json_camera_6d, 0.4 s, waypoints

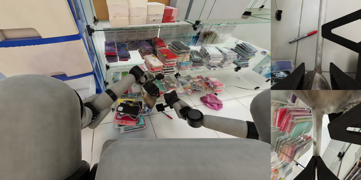R 202 31 640, -21 -33 92, -44 -81 -39, 2. L 145 31 641, 65 58 50, 27 43 -86, 33. Base. Camera 727, 0 -69 -72
{"right": {"position": [0.202, 0.031, 0.640], "rotation": [-0.873, 0.488, -0.020, -0.443, -0.808, -0.388], "gripper": 0.002}, "left": {"position": [0.145, 0.031, 0.641], "rotation": [0.710, -0.693, -0.121, 0.274, 0.431, -0.860], "gripper": 0.033}, "base": [0.000, 0.000, 0.000]}

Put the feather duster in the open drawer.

{"right": {"position": [0.203, 0.031, 0.641], "rotation": [-0.874, 0.485, -0.021, -0.441, -0.811, -0.384], "gripper": 0.000}, "left": {"position": [0.162, 0.043, 0.653], "rotation": [0.710, -0.693, -0.128, 0.267, 0.432, -0.861], "gripper": 0.000}, "base": [0.000, 0.000, 0.000]}
